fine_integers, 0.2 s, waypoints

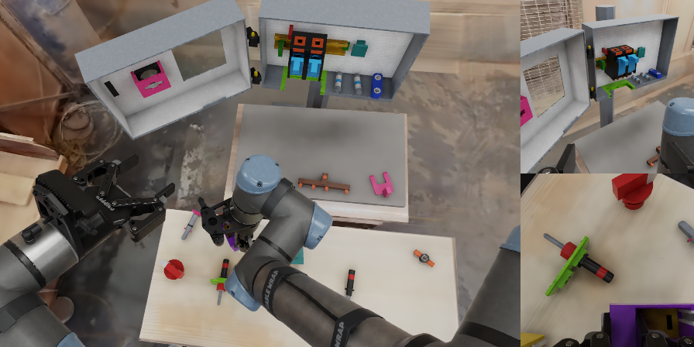R 407 178 862, -22 21 -95, 86 50 -9, 23. L 448 282 1214, 75 -52 -41, -57 -82 0, 80. Camera 247 80 1769, 35 5 -94, 5 -100 -3
40736,17806,86154,-14321,-24455,-1012,2304,44785,28177,121399,22878,-7162,14701,8015

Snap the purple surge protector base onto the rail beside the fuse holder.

44476,12237,92106,-15285,-25500,-3624,43,44790,28179,121414,22877,-7162,14704,8032
